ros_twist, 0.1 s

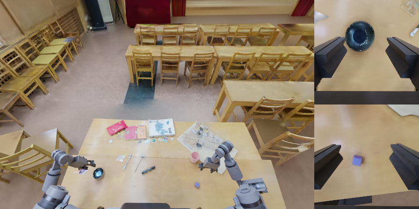R 336 -413 169, 2 1 -100, -22 -98 -1, 65. L 357 525 168, 11 -25 -96, 23 -93 27, 56. Camera -54 -45 1370, 68 2 -73, 1 -100 -2

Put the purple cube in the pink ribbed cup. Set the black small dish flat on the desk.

right_twist: {linear: {x: -0.133, y: 0.104, z: -0.172}, angular: {x: -0.02, y: 0.11, z: -0.36}}
right_gripper: {position: 0.058}
left_twist: {linear: {x: -0.082, y: 0.083, z: -0.171}, angular: {x: -0.49, y: -0.17, z: 0.44}}
left_gripper: {position: 0.045}
